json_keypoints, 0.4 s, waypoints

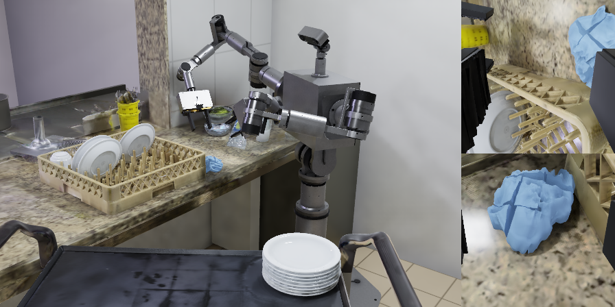R 305 -368 170, -5 64 -77, 100 9 1, 68. L 226 -191 203, 27 -78 -56, -18 53 -83, 49. Camera 928 1741 844, -32 -88 -34, -94 34 0
{"right": {"points": [310.6, -444.8, 261.9, 261.0, -372.0, 169.3, 348.6, -363.8, 170.6]}, "left": {"points": [193.5, -96.8, 270.3, 219.6, -172.5, 174.3, 231.8, -209.4, 231.9]}}

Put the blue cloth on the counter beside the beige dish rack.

{"right": {"points": [304.2, -398.5, 150.8, 250.7, -326.4, 58.9, 341.7, -316.9, 59.0]}, "left": {"points": [193.5, -96.9, 270.4, 219.3, -172.4, 174.2, 231.7, -209.6, 232.0]}}
